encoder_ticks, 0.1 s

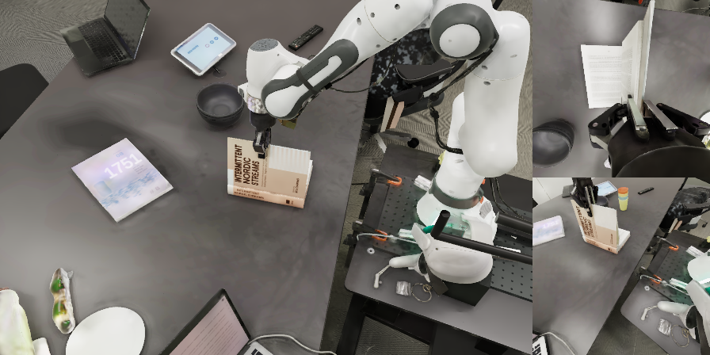R joints 21 12 -12 -127 11 137 -10, 532 106 186, -3 11 -99, -19 98 11, 17. Camera 152 926 1166, 26 -58 -77, -91 -41 0
2289,2181,1910,604,2174,3610,1936,17

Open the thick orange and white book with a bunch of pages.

2385,2185,1898,607,1974,3612,2170,6
